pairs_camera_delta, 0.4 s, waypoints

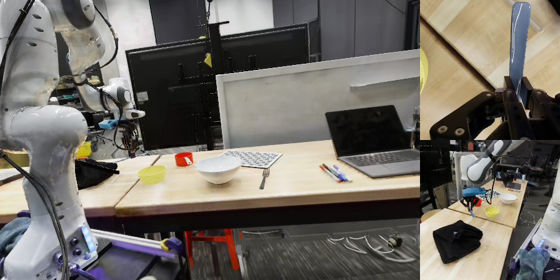R -364 71 1133, 11 97 20, -66 -8 74, 14. Camera 367, -12 -97 -23

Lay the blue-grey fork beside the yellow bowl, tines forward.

position x=+8 y=+31 z=-41 rotation rx=-0.7 ry=-20.7 rz=-5.2 grip=-14
